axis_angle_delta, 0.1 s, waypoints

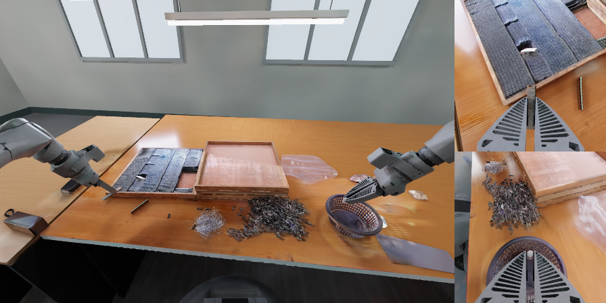R 350 -422 120, 18 47 -86, 93 -36 0, 12. L 452 517 68, 33 -20 -92, -52 -85 0, 12. Base. Camera -117 25 630, 84 0 -54, 0 -100 0

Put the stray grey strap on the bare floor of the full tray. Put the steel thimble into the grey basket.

right position: 0.1 0.0 0.0; rotation: -0.58 -0.81 0.11 0.2; gripper: 0.5
left position: 0.0 0.0 0.0; rotation: -0.60 -0.24 0.76 0.1; gripper: 0.5
base: 0.3 -0.4 0.0
